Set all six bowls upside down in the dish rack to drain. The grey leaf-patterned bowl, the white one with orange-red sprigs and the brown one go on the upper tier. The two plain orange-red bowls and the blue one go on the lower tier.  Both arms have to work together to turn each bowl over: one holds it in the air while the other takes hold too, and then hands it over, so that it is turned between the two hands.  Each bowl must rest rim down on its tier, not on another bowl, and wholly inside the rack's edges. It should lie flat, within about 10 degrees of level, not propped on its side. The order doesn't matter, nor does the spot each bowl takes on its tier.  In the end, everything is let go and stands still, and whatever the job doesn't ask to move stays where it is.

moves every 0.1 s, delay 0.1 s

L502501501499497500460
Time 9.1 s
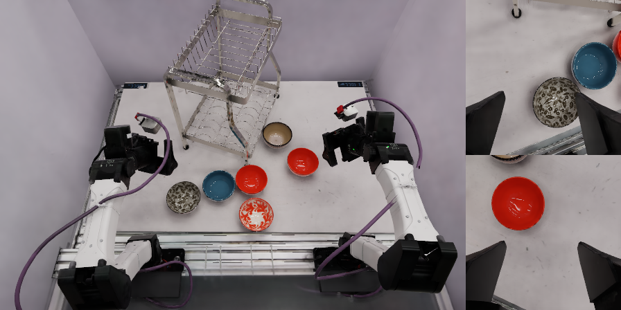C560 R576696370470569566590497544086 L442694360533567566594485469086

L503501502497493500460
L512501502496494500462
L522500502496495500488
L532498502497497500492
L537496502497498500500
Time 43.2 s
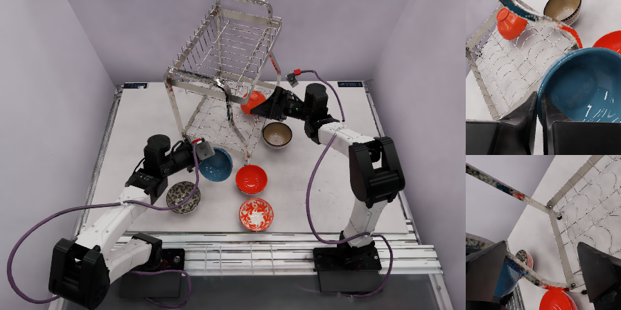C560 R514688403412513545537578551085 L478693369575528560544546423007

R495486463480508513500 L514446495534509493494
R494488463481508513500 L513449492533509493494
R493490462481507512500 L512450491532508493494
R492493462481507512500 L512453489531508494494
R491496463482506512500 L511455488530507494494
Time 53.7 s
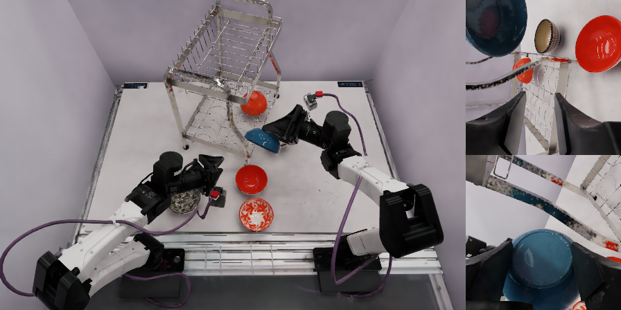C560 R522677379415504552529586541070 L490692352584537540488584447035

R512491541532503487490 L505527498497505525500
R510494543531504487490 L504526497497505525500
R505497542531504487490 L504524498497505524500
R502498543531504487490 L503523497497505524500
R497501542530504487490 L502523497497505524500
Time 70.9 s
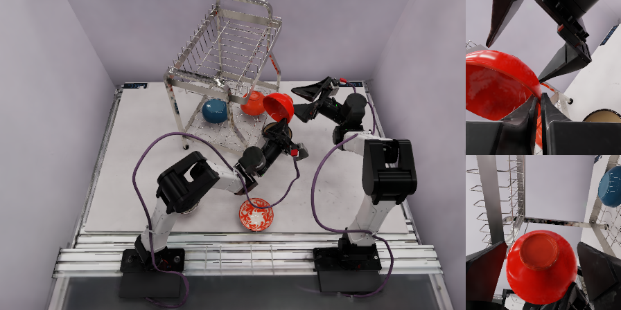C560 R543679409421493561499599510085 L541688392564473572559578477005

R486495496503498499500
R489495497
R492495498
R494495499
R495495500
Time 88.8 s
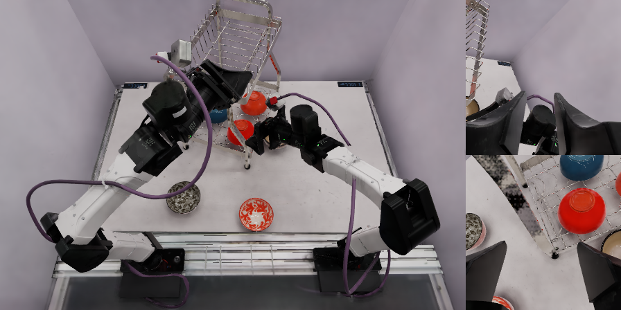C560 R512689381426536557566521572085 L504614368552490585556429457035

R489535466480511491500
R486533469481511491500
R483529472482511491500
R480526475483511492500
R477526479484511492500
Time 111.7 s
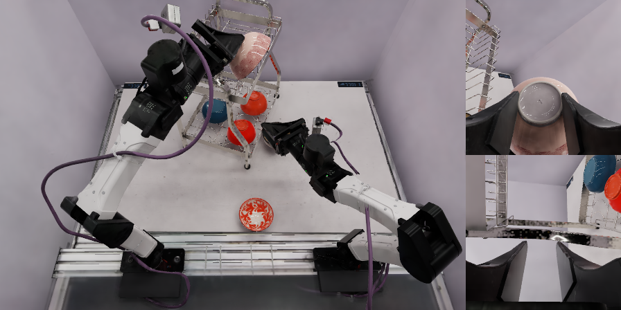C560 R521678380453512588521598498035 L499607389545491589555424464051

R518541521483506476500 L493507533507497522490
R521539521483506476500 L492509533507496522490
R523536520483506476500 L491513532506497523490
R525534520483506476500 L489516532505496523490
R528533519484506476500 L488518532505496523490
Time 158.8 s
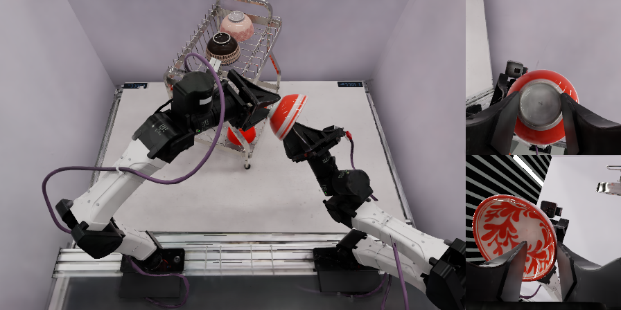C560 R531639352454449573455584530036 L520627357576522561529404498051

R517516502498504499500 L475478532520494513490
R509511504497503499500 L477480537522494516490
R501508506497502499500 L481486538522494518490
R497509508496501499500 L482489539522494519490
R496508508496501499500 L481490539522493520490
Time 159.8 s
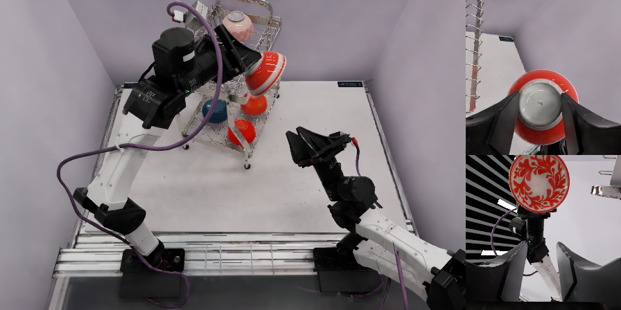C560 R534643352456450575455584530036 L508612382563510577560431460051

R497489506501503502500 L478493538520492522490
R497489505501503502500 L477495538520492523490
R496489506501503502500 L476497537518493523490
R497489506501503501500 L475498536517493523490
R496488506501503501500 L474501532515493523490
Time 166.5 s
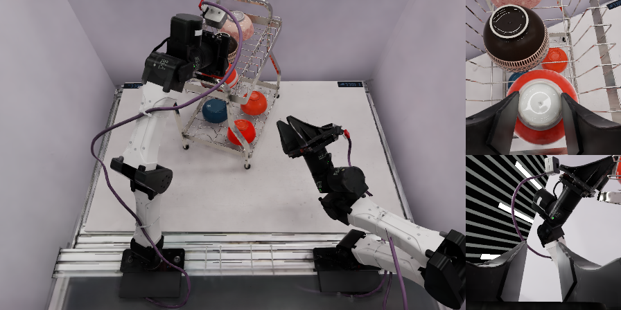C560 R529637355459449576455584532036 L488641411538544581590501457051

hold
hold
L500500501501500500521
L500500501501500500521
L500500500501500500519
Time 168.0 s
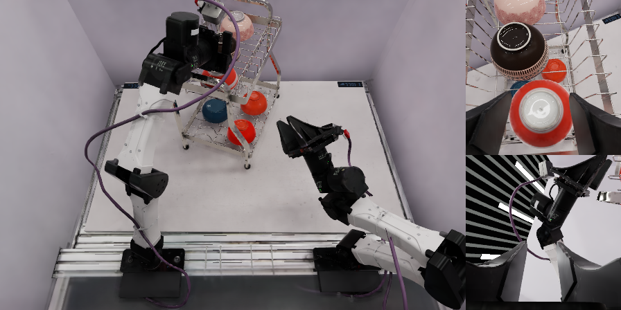C560 R529637355459449576455584532036 L488634411540534585590501457070

L484466467506496499500
L488474464503496501500
L492484461500497502500
L493493462497497503500
L493500473496498503500
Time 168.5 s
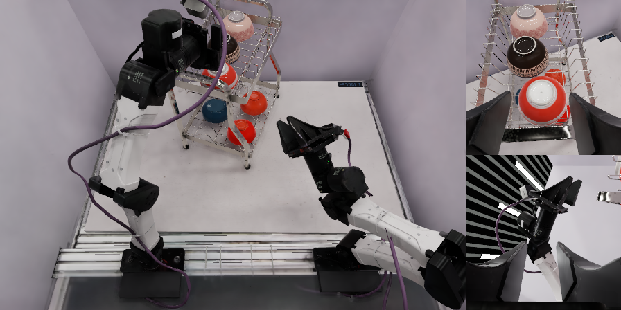C560 R529637355459449576455584532036 L484619399538524589592502460070

L492503477495497503500
L493505480495498503500
L495505480496498503500
L496504480496499502500
L495504483497498502500
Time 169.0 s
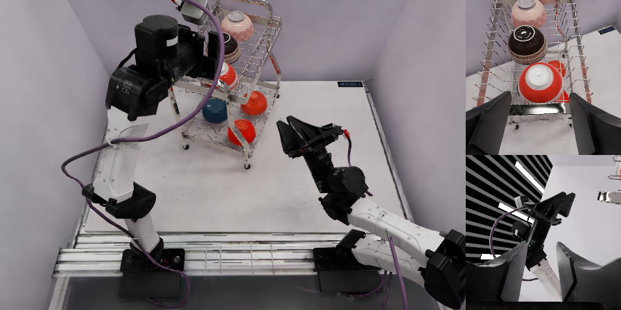C560 R529637355459449576455584532036 L482617389537526589592504461070

L496507487496498502500
L499513491495499503500
L501515493494499504500
L501516494493499504500
L501514493494499504500
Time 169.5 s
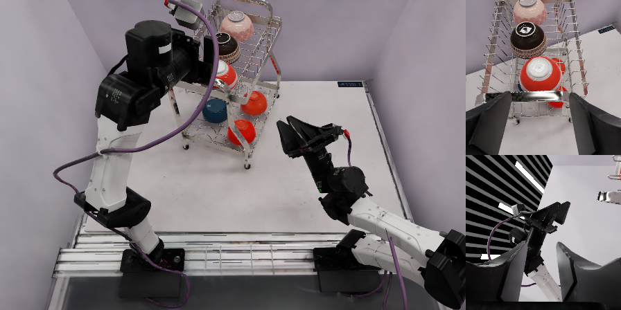C560 R529637355459449576455584532036 L480615383536526590592505462070

L501511495495499503500
L502511499496500502500
L502510501496500502500
L501508502497500501500
L501508502497500501500
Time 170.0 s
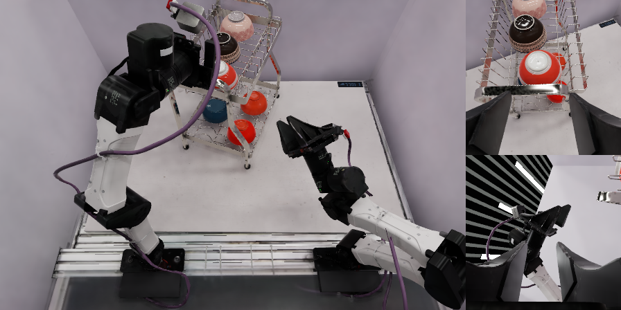C560 R529637355459449576455584532036 L480617381535529589592506462070

L502508502497500501500
L502508502497499501500
L501507502
L502506502
L502503503
L502502503
L501500502
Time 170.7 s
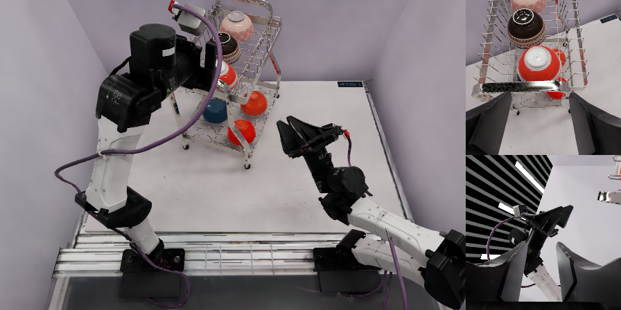C560 R529637355459449576455584532036 L480618381535531588592505462070

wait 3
L501498499
L501498499
L500498499
hold
hold
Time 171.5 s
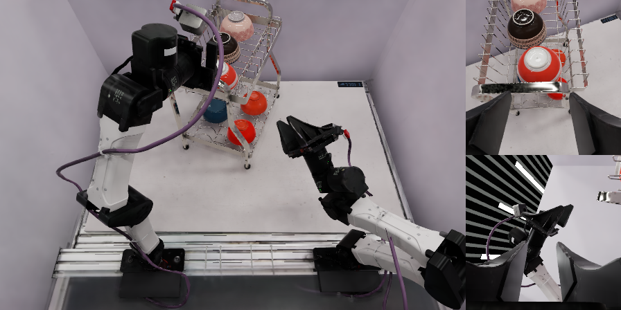C560 R529637355459449576455584532036 L480618381534531589593505462070

hold
hold
hold
hold
hold
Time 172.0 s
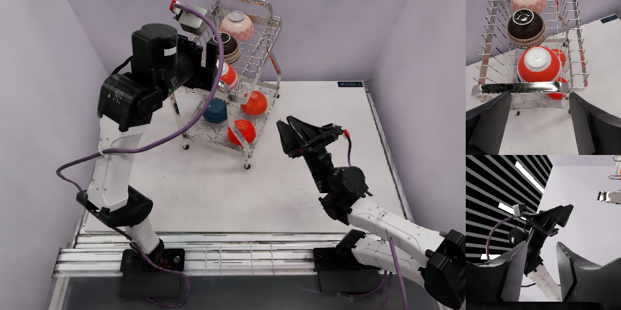C560 R529637355459449576455584532036 L480618381534531589593505462070

hold
hold
hold
hold
hold
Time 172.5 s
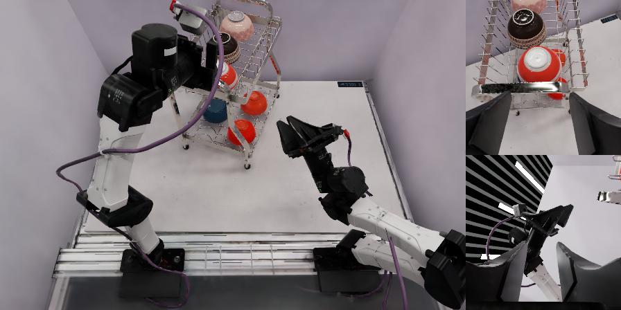C560 R529637355459449576455584532036 L480618381534531589593505462070

done
